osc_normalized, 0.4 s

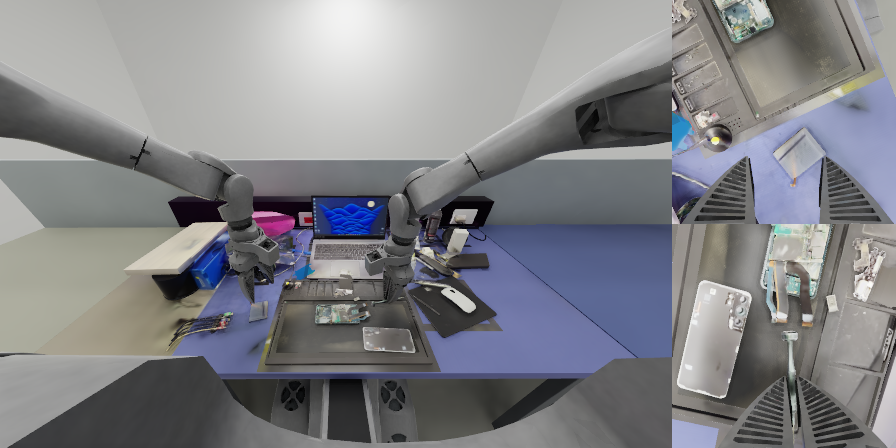R 175 -147 45, 1 0 -100, 96 27 1, 7. L 176 266 91, 0 0 -100, -91 42 0, 74. Base. Camera -237 26 573, 86 0 -51, 0 -100 0

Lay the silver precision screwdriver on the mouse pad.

[-0.005, 0.003, 0.008, 0.001, 0.002, -0.004, 0.97, 0.000, 0.000, 0.000, 0.000, 0.000, 0.000, -0.24, 0.000, 0.000, 0.000]
